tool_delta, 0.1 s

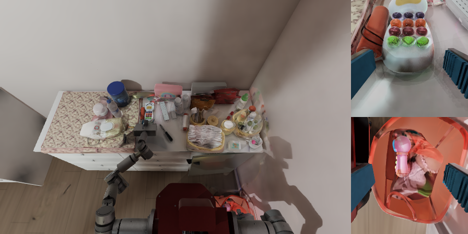R 432 1486 -38, 6 98 17, 99 -8 10, 74. L -224 1099 566, -1 56 83, 100 0 1, 73. Camera 1128, -2 88 48, 100 2 0

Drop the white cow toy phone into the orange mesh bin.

R500500500500500500499 L499500512500500500494
